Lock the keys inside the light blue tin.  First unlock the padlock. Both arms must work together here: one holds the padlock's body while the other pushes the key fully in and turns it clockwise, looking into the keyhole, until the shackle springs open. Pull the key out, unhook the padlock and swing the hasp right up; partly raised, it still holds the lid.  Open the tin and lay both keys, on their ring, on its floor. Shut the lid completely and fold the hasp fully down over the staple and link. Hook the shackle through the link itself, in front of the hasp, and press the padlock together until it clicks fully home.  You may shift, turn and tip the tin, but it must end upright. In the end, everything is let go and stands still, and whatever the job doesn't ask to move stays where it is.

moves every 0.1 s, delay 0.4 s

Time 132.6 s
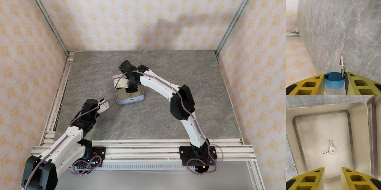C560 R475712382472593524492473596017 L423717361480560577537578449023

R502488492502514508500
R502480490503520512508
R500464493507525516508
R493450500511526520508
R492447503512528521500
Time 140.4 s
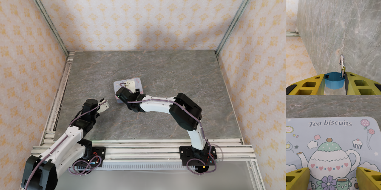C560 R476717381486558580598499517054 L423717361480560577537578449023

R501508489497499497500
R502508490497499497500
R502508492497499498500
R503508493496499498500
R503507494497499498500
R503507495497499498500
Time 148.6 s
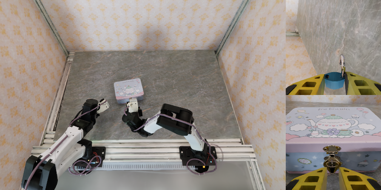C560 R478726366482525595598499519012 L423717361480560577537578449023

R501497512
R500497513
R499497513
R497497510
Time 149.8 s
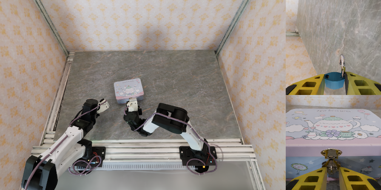C560 R477727370482520596598498518012 L423717361480560577537578449023

hold
hold
hold
hold
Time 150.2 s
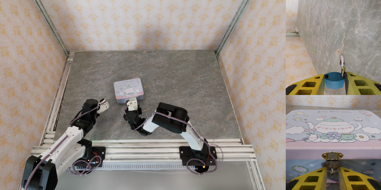C560 R477727371481520596598498520012 L423717361480560577537578449023

hold
R508490492497500500500
R515481483494500499500
R520476479493500499500
R521470484487500499500
R519475488480499497500
R520483494474498493500
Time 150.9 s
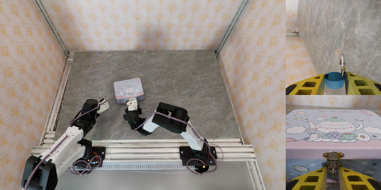C560 R477727370481521596598497520012 L423717361480560577537578449023

R520487499471498492500
R521491503470499491500
R521495502468499490500
R519498501468498490500
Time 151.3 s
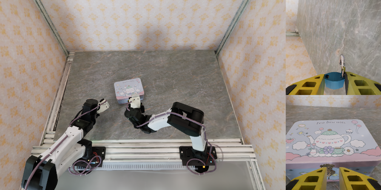C560 R480716368479530593598501521012 L423717361480560577537578449023

R519497500468498491500
R518499501468497491500
R516504501467497490500
R513514500466497489500
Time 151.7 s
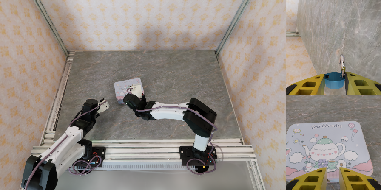C560 R482709374480553583598504521012 L423717361480560577537578449023

R512523498464497488500
R512527493465497488496 L515501497
R512526491466497489500 L530502494
R513522485472497490500 L530503494
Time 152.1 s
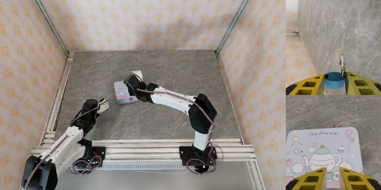C560 R483701381479571567597508522012 L423717361480560577537578449023

R513521484474496490500 L527502495500497500490
R512521483474496490500 L525498497501494500490
R510520486476497491500 L528495497503494500490
R512527486478497491500 L533494499503494500490
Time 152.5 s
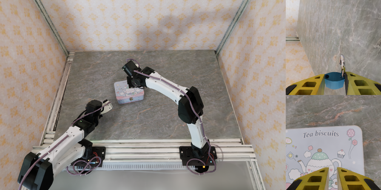C560 R482705388482587546597510520007 L430718360484560578535578447023

R514533483480498491500 L531496500503493500490
R513532483483498491500 L529497500502493501490
R511522483487498493500 L530498502503494501490
R510512484490498494500 L531499504503495501490
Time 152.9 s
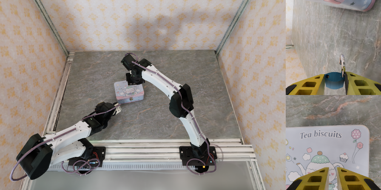C560 R481708391483594531597511521007 L442720358486562577533576445023

R510504485492499495500 L529500504502495502490
R510502486494499495500 L530500507502496502490
R510505486494499495500 L530500509502496503490
R511507486493499494500 L528501509502497503490
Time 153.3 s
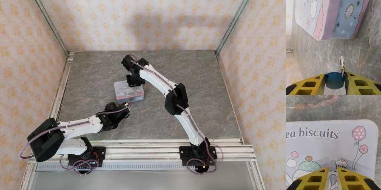C560 R482716390486597520597510521007 L455721358486562577534576445023

R510507487494500495500 L517501506502497504490
R508506489495500496500 L511501506502498504490
R505504493497500497500 L509501507502498505490
R504504495 L510501508501498505490
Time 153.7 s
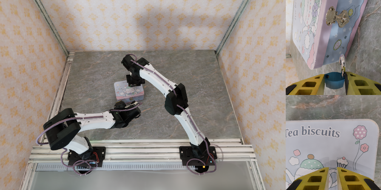C560 R482715390486597520597510521007 L467722361486562578536576446023

R502503497 L511500508502498504490
R501503499 L508499506502498504490
L506500504501499505490
L505501504501499505490
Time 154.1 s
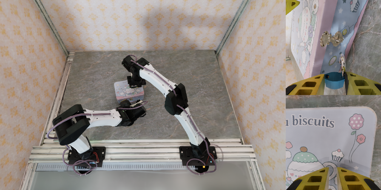C560 R484716388489598516597508521007 L473723363486562578536576446023

L505501503501499505490
L505502503501499505490
L503502502501499505490
L501501501501499505490
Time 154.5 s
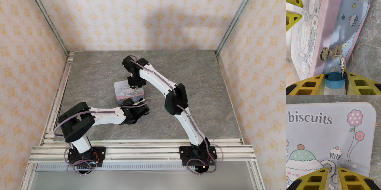C560 R484716387490598515598507521007 L477723366486561578537576446023

L499501500501499505490
L499500500501499505490
L498501500501499505490
L498501499501499505490
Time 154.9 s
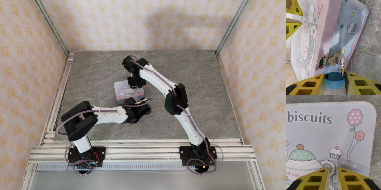C560 R485717387490598514598507521007 L479723367486561578537576446023

L497501499501499505490
L497500499500499504490
L497500500
L498500500
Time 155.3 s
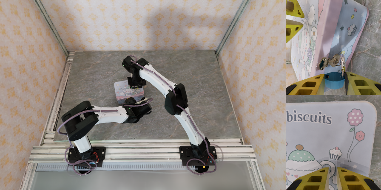C560 R485717387490598514598507521007 L479723367486561578536577447023

L498501499
hold
hold
hold
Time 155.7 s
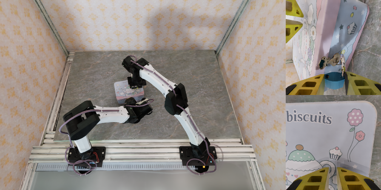C560 R485717387490598514598507521007 L479723367484560578534578447023

hold
R500501500 L500501502500499500490
R500504500 L500502505500498500490
R500506499 L500503507
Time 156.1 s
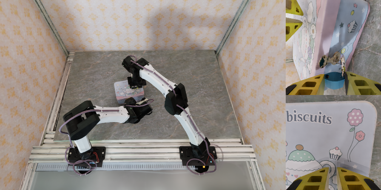C560 R485717387490599514598507521007 L479723367483560578534578447023

R499505501 L498502508
R499505501 L498500507
R499505501 L499499506
R499505501 L499498506
R499505501 L499498506
R499505501 L499498506
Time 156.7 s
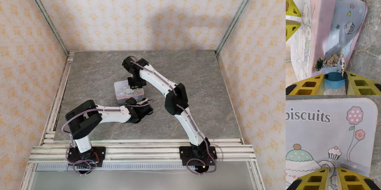C560 R485718387491599514598506521007 L479724367482560578533578447023

R499505501 L499498506
R499505501 L500498505
R499505501 L501498504
R499505501 L503499502
R499505501 L503499501
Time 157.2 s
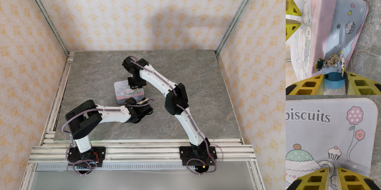C560 R485718387491599514598506521007 L479724367481560578533578447023

R499505501 L502499501
R499505501
R499505501
R499505501
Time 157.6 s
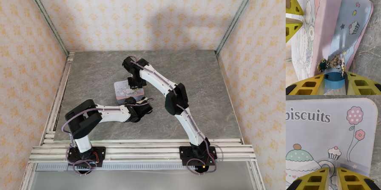C560 R485718387491599514598506521007 L478724368481560578534578448023

R499505501
R499505501 L498500500
R499505501 L497499500500499499490
R499505501 L495499500
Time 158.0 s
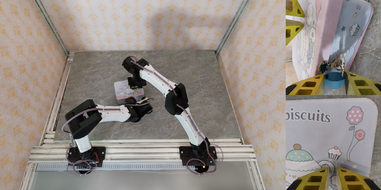C560 R485718387491599514598506521007 L479724369482560578534578448023

R499505501 L494499499
R499505501 L493500498
R499505501 L492500496
R499505501 L490501495
R499505501 L489501494
R499505501 L489501494
R499505501 L490499495
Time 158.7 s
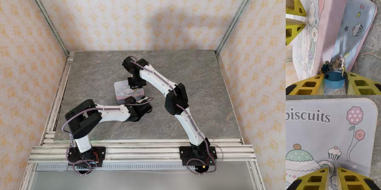C560 R485718387491599514598506521007 L478724369481560578535578449023

R499505501 L491498495
R499505501 L491498495
R499505501 L491498495
R499505501 L491498495
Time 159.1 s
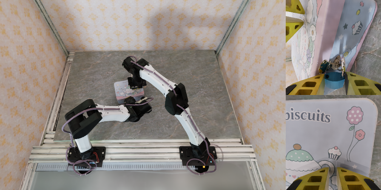C560 R485718387490599514598506521007 L478724369481560578535578449023

R499505501 L492499495
R499505501 L494501496
R499505501 L498502497
R499505501 L500502498
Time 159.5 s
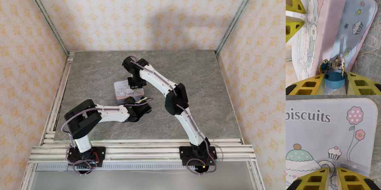C560 R485718387490599514598507521007 L477724369482559578536578449023

R499505501 L500501498
R499505501 L500501498
R499505501 L500501498
R499505501
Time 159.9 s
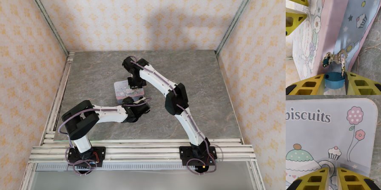C560 R485718387490599514598507521007 L475724369481559578536578449023

R499505501
R499505501
R499505501
R499505501
R499505501
R499505501 L499502500
R499505501 L497505500
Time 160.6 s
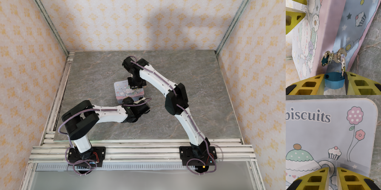C560 R485718387490599514598507521007 L475724368481560578535578449023

R499505501 L497508500
R499505501 L499509500501499498490
R499505501 L502509501502499497490
R499505501 L504510502502499496490
R499505501 L505511502502498496490
R499505501 L506513502502498496490
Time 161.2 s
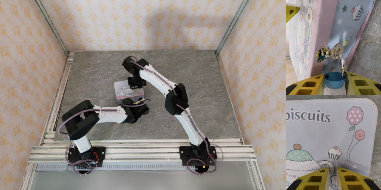C560 R485718387490599514598507521007 L474725367480560577534578448023

R499505501 L506513502502498496490
R499505501 L505515504501497496490
R499505501 L506517504501497496490
R500505501 L506516504501497497490
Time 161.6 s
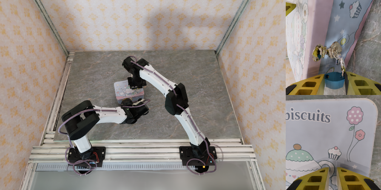C560 R485718387490599514598507521007 L473726367481560578535578448023

R499505501 L505514504501498497490
R499505501 L505511503501498497490
R499505501 L505509503501498497490
R499505501 L505510503
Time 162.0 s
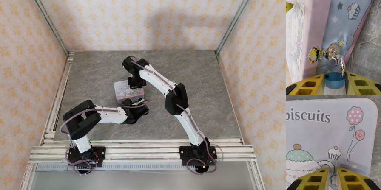C560 R485718387490599514598507521007 L474728367481560578537578449023

R499505501 L504510503
R500505501 L504508503
R499505501 L503504502
R499505501 L502502501
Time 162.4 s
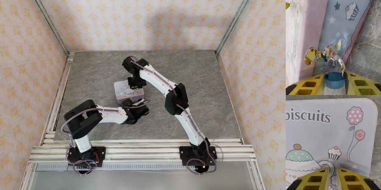C560 R485718387490599514598507521007 L474729368481560578538577449023

R499505501
R500505501
R499505501
R499505501
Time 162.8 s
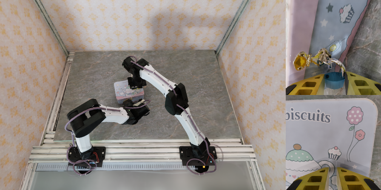C560 R485718387490599514598507521007 L475731368481560578540577450023

R499505501
R499505501
R499505501
R499505501
R499505501
R499505501
R499505501
R500505501
R499505501
R499505501
R499505501
R500505501
R500505501
R499505501
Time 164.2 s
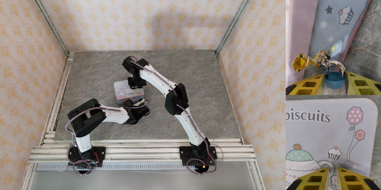C560 R485718387490599514598507521007 L475731368481560578540577450023

R499505501
R499505501 L500499500502498496490
R499505501 L500500500504495492490
R499505501 L500500500506492488490
R499505501 L500500500507490485490
R499505501 L500501499508489485490
R500505501 L499502499509488485490
R500505501 L498501499510488484490
R500505501 L497500499511488485490
R499505501 L496499499511488485490
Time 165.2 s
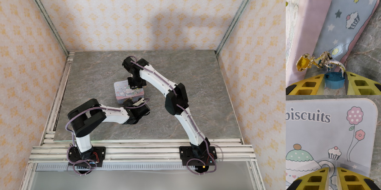C560 R485718387490599514598507521007 L476731369482560578551574455023

R499505501 L495500499512488485490
R499505501 L494500499512488485490
R499505501 L493501499512488486490
R499505501 L493500499512488486490
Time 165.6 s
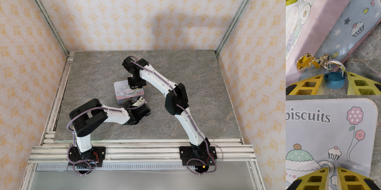C560 R485718387490599514598507521007 L478731369484558580566567465023

R499505501 L493500499512487486490
R500505501 L492500499512487486490
R500505501 L492500499512487486490
R499505501 L492500499513488486490
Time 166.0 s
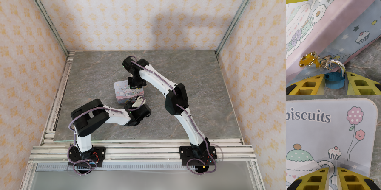C560 R485718387490599514598507521007 L479731370485555582578558476023

R499505500 L491499499513489485490
R499505500 L491499499513489485490
R500505501 L491499499513489485490
R500505501 L491499500513488486490
